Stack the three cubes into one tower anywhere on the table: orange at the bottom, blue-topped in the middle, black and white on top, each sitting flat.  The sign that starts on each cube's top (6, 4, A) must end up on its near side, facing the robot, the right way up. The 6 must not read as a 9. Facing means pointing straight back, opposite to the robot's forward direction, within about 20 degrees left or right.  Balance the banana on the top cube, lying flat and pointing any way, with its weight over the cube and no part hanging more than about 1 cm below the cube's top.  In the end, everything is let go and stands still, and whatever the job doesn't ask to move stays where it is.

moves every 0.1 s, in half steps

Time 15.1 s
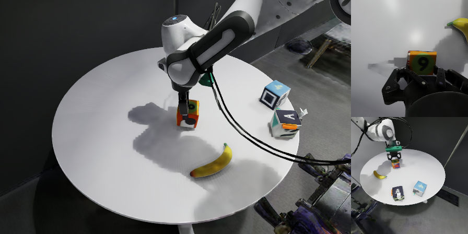C545 R511652414511599501492502400070e577522344

R517412554507526547490
R521420560506528549490
R523434564509526548490
R524442566509526548490
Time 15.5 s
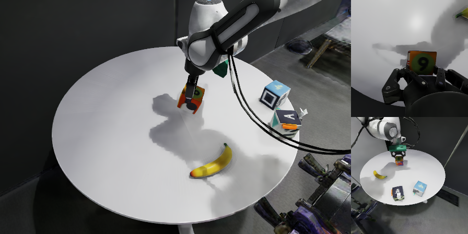C545 R515643426489599506475503403070e588515348

R525452571511526547490
R526456573514526546490
R527460576517526545490
R528464579519526544490
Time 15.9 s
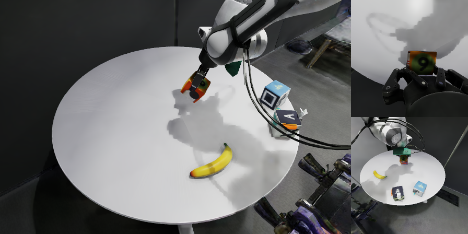C545 R520639438469594516460503408070e598514352

R528470583519526544490
R529480586522526543490
R531490589525526542490
R532496592526526543490
